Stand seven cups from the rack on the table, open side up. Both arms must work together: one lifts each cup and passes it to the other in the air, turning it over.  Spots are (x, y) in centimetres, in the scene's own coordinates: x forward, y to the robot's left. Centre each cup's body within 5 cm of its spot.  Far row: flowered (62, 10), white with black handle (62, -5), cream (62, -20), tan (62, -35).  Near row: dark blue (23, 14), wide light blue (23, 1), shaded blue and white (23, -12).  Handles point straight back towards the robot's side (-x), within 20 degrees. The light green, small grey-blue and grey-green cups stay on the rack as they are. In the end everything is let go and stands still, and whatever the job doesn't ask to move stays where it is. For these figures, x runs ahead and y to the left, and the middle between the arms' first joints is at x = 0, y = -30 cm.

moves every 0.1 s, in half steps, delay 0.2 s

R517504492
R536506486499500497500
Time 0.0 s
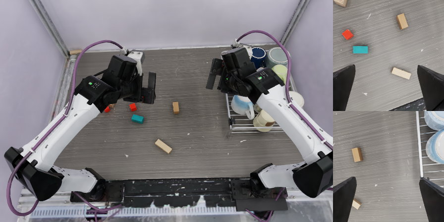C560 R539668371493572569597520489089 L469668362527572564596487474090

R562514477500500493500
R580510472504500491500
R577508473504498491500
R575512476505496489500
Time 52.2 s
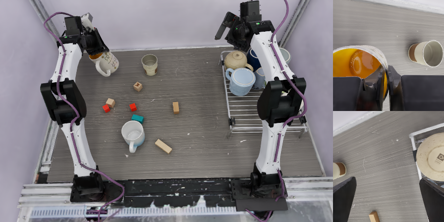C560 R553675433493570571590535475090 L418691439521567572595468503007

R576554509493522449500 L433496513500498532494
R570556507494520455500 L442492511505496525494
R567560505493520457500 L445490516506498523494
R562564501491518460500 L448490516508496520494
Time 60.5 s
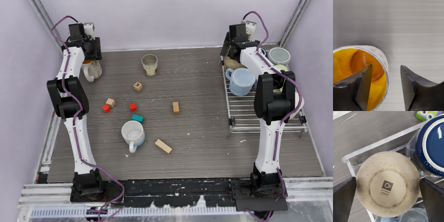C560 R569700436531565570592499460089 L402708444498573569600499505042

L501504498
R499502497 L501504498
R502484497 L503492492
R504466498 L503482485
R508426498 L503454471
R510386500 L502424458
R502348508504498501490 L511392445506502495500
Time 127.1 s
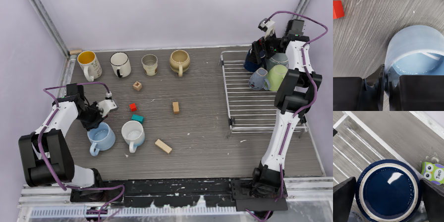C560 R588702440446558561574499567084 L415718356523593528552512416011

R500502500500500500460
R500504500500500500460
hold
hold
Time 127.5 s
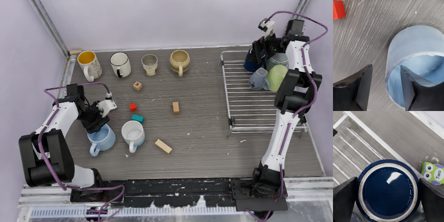C560 R588702440446558561574499567084 L415719356523593529552513416042

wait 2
R499482497 L497484493
R499462497 L496468492
R499424494505500506490 L490434490499498497500
R501386491510500510490 L482400495502496494500
R499360497517500514490 L484396499503492485500
R498338499524500519490 L491412496500490476500
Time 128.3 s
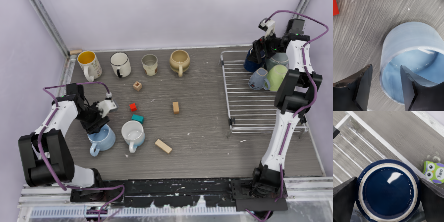C560 R588700438445559559575502567084 L415714355523594526553510416042

R499356502524500514490 L505450489497494476500
R495362497524498514490 L512464489495496475500
R468366505519500518490 L523470499494494469500
R442362514516500523490 L528462512496488463500
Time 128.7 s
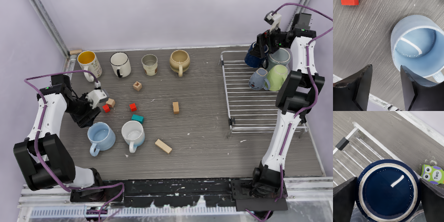C560 R588691439442553562575506565084 L412704354528592527559506419042

R433362520515502525490 L531462519499486463500
R414376516512500525490 L539464517498482460500
R394402510507498529490 L543466515497482459500
R386416504504498529490 L544466518497480459500
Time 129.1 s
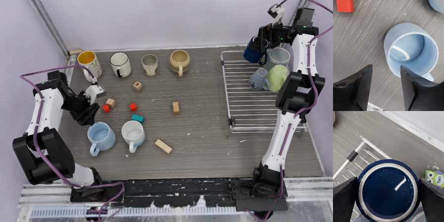C560 R584683441440548564577514562084 L415701356538589525563495422042

R385420494505500532490 L544464520498480457508
R390414491507502532490 L545464519498478457508
R397404491510502531490 L545462519498478457506
R400396490513502531490 L544460520498478457500
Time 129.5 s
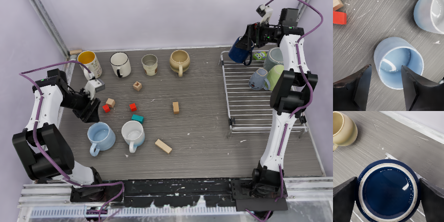C560 R567686439434546560575532558084 L421699357550583526567482428049

R401396486513500531490 L545460523498478457500
R402404477510500531490 L545458526499478456500
R403408472509498533490 L545458526500478457500
R403408468508498534490 L546458529502480455500
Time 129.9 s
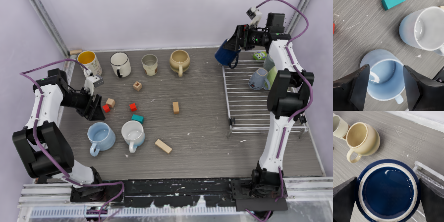C560 R554684435430540558571546554084 L427697358560576527571467437050

R406408467508498534490 L545460526500480457500
R408406461505498535490 L547462523500480457500
R410402458505496535490 L550464519499480456500
R414402456505496535490 L549464517499482456500
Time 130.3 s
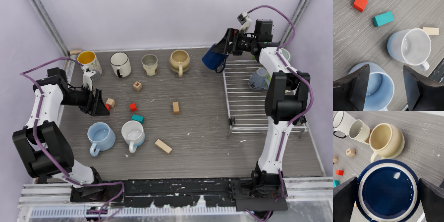C560 R541684429425535556564560548084 L432693361567566533571455446050

R416404453505494535490 L551456518502482455500
R417408451504494537490 L553450519504484455500
R422410451504494537490 L549450517505484457500
R422410447502494536490 L548448518507484458500
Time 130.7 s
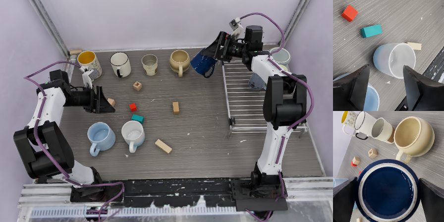C560 R529682421420529552554573542084 L437692362574556537567440457050

R425408444501492537490 L547448520505484457500
R430406447504492534490 L545448519507484458500
R430406443502492536490 L544446520507484458500
R431410441500492536490 L544444520508484457500
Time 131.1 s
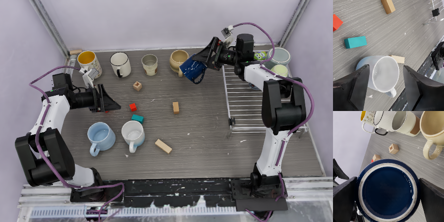C560 R519681411415522548542584535084 L444690364578545544561428466050

R437414443499492533490 L540442523508486460500
R438414441499490533490 L540440523510486461500
R438414438498490535490 L539438524510486461500
R445418443500492532490 L535440519509488465500
